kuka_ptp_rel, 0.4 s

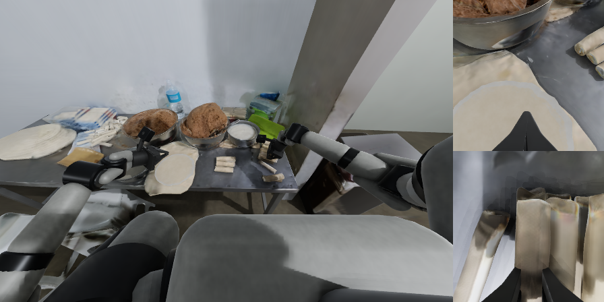R joints -30 42 -40 -105 -9 56 -60, 528 -159 34, 11 24 -97, 92 -39 0, 13. L joints 47 64 62 -137 58 35 -39, 439 314 158, 69 -50 -53, -59 -81 1, 0. Torso joints 476. Base. Camera 63 61 565, 69 0 -72, 0 -100 0

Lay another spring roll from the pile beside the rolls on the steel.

R: PTP_REL {A1 -1.99, A2 1.36, A3 -0.05, A4 -2.62, A5 1.08, A6 1.91, A7 -0.59}
R: GRIP(11.3)
